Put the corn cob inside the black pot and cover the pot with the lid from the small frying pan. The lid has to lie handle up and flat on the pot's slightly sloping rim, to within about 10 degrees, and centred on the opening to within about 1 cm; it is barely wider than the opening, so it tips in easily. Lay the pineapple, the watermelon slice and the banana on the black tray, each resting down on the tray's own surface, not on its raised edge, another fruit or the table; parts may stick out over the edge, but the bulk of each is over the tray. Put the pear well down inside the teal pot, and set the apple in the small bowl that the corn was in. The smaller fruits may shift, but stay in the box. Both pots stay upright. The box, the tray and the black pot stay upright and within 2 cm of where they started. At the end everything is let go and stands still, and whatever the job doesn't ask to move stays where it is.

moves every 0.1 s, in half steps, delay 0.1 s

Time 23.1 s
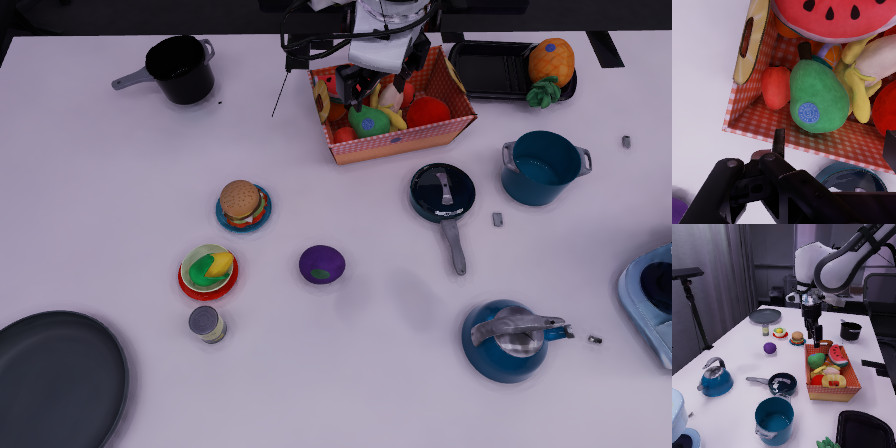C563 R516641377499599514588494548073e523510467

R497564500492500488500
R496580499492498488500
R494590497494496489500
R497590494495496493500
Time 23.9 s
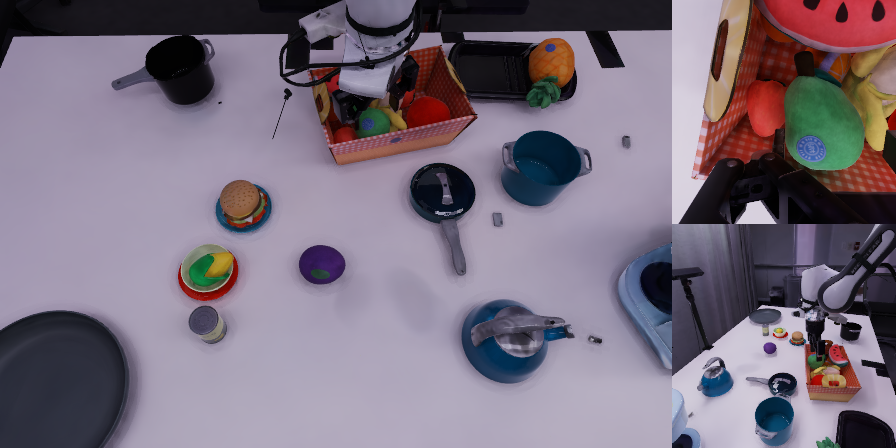C563 R516658380505599512588490547073e520514461

R500538489
R498528487
R498522487
R498518487
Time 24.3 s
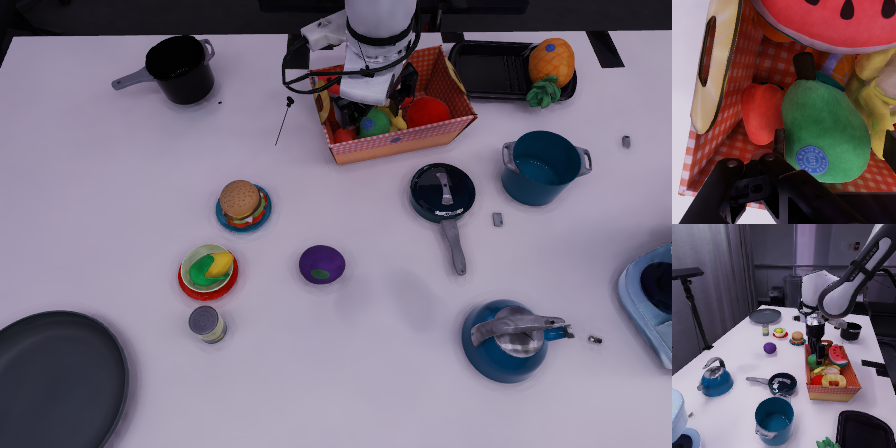C563 R516661381505599512588490547073e519516460

R498518487
R497516489
R497512492
R495508493
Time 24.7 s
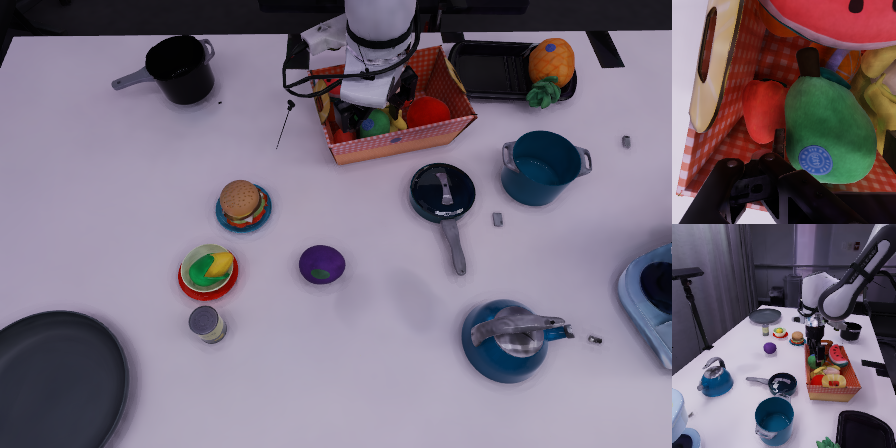C563 R517663380505599511587490548073e519517459

R497502494
R497500494
R497498494
R496498496
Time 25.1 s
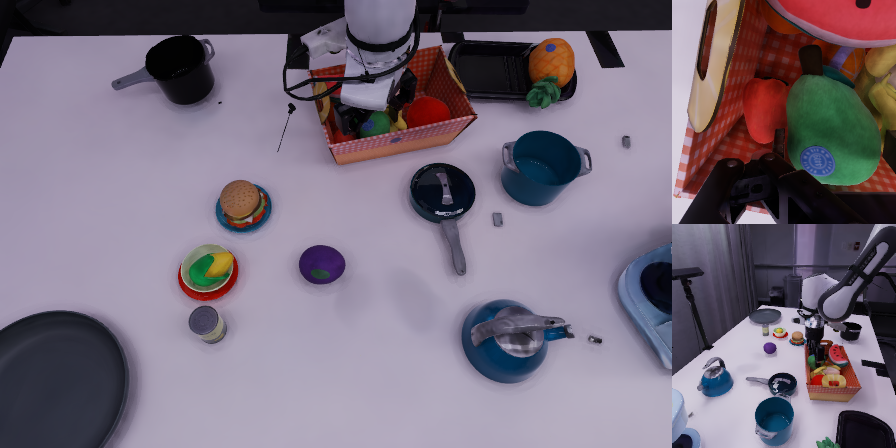C563 R516663379505599510587490549073e519517459

hold
hold
R497500503
R499500504
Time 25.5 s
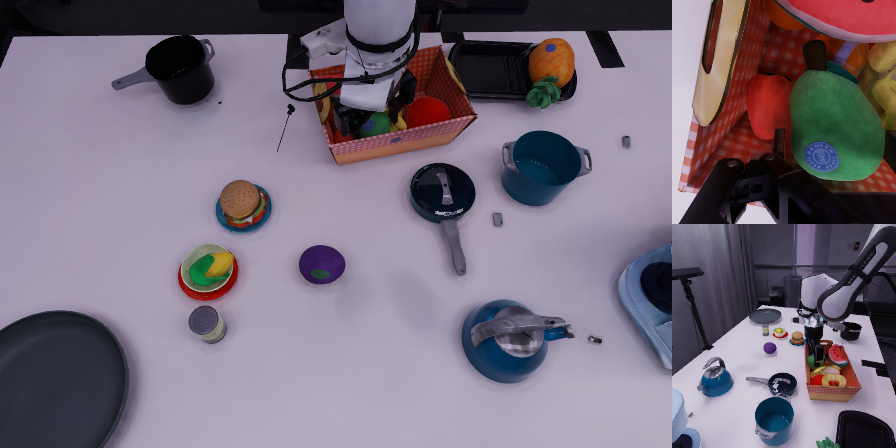C563 R516663379505599510587491549073e519518458

R499498504
hold
hold
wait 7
R500498500500500500460
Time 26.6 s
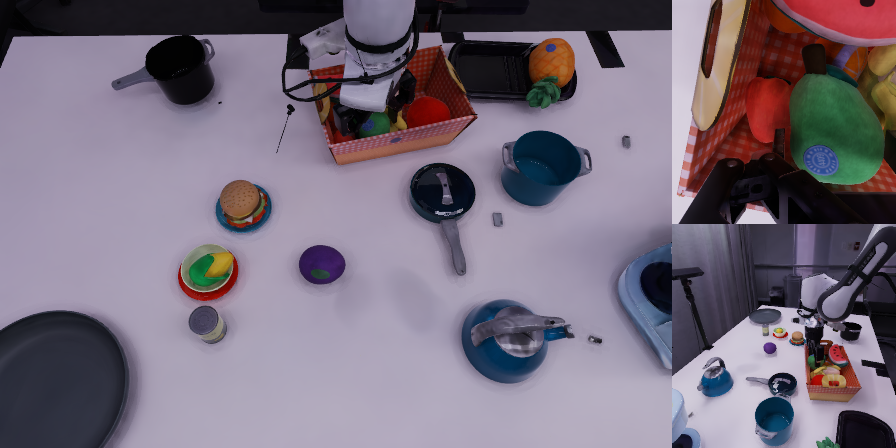C563 R516663379505599511587490549073e519518458

R500498500500500500460
R500498500500500500460
R500498500500500500460
R500500500500500500460
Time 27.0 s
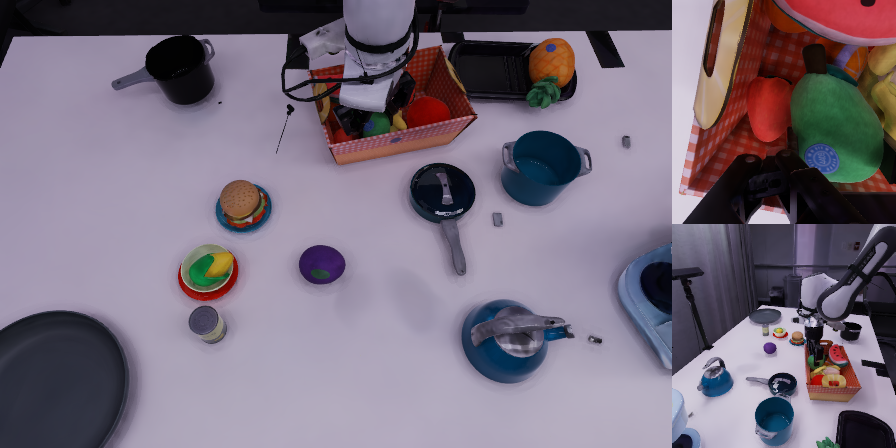C563 R516663379505599511587490549057e519518458

R500500500500500500460
R500500500500500500460
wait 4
R500484506
R500466508
R501430517
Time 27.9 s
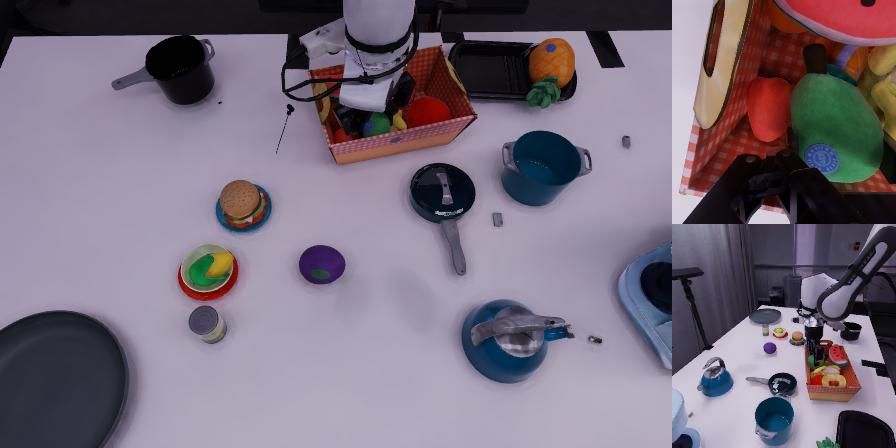C563 R516662379505599511587490549056e519516460

R500400527
R522366526496498496490
R543344524491496492490
R595362509487492485490
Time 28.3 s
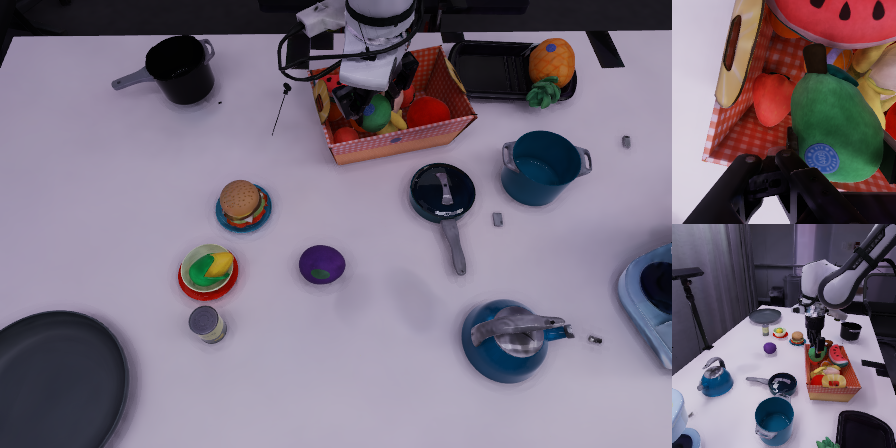C563 R516647379505599510586491550056e521510466

R637390496482490481490
R668438483479488478490
R679478474479486478490
R680510462476486478490
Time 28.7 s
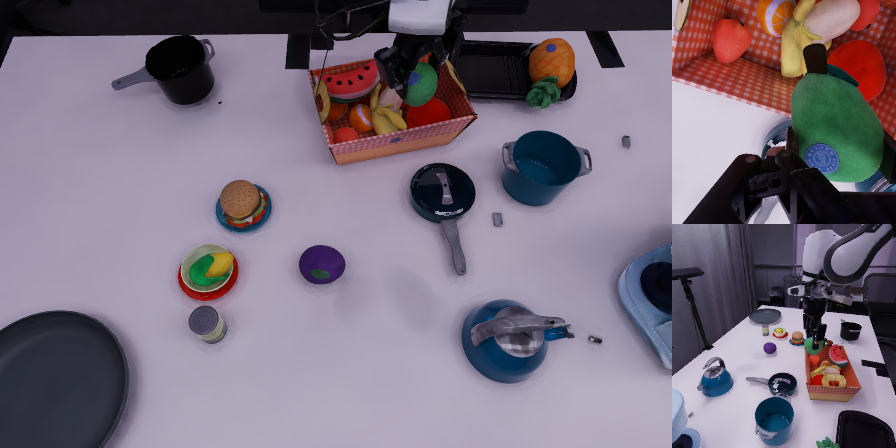C563 R538632376513599502582488556056e526504474

R675530452472486477490
R672544443472486477490
R669554441472488477490
R660560438475490480490
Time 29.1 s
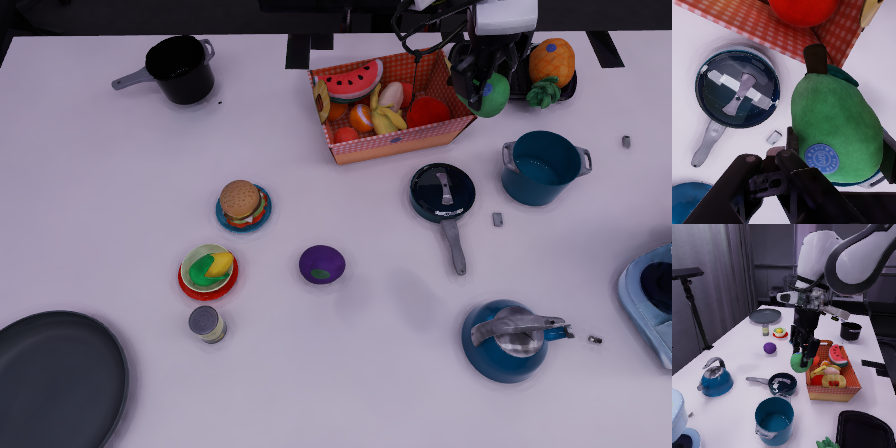C563 R564635370522597492575488565056e530506471

R656558434477492481490
R636552435482494484490
R616548439484498485490
R586538448490500488490
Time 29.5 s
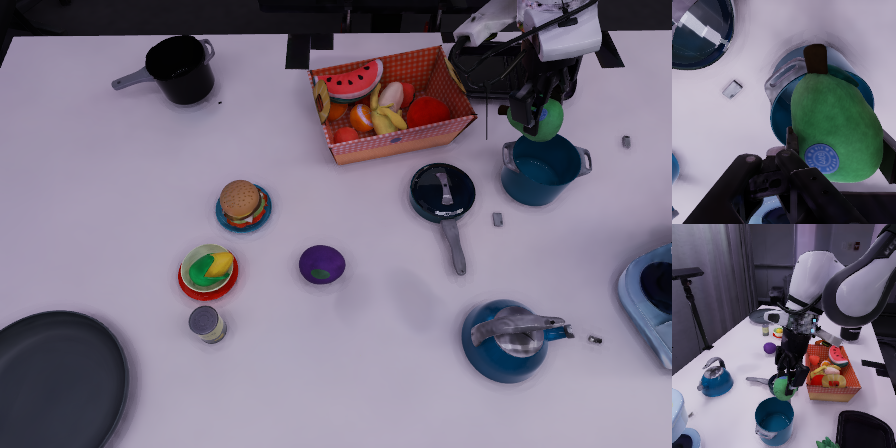C563 R584642364529595485570490571056e534512463

R562530456491504489490
R538518464494504492490
R523510472494506495490
R515506478496506496490
